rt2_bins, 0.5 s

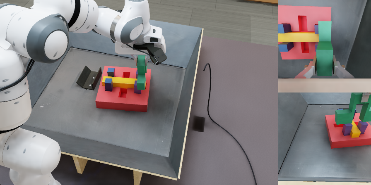R 569 -204 218, 3 -6 -100, 18 -98 6, 31. Camera -331 -448 1076, 64 18 -75, 27 -96 0

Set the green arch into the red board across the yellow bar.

0 140 176 120 121 128 128 255
